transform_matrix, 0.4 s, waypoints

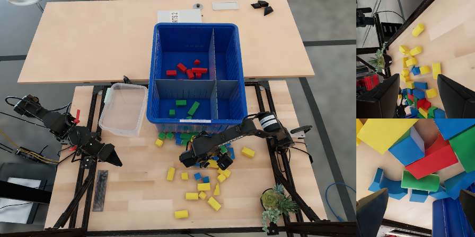R -31 -158 71, 31 -39 -87, 79 62 0, 70. L -126 255 226, -43 -71 -56, 23 51 -83, 39. Camera -334 20 1026, 44 0 -90, -2 -100 -1
right matrix: -0.539 0.785 0.305 -0.031 0.682 0.619 -0.390 -0.158 -0.495 -0.002 -0.869 0.071; gripper: 0.070
left matrix: -0.871 0.231 -0.434 -0.126 0.488 0.515 -0.705 0.255 0.060 -0.826 -0.561 0.226; gripper: 0.039

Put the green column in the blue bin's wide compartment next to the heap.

right matrix: -0.610 0.710 0.351 -0.032 0.617 0.704 -0.351 -0.165 -0.496 0.003 -0.868 0.070
left matrix: -0.871 0.239 -0.429 -0.127 0.488 0.525 -0.697 0.254 0.059 -0.817 -0.574 0.221; gripper: 0.040
